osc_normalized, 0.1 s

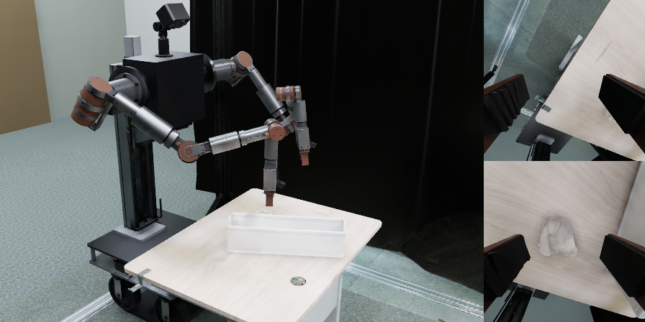R 476 -22 108, 0 0 -100, 47 -88 0, 72. L 470 264 178, 14 0 -99, 54 -84 8, 72. Camera 1332 -1479 874, -53 78 -34, 83 56 0

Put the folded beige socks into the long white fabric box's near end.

[0.005, 0.026, -0.028, 0.000, 0.000, 0.000, -1.00, -0.002, 0.029, 0.015, -0.007, -0.019, 0.004, -1.00]
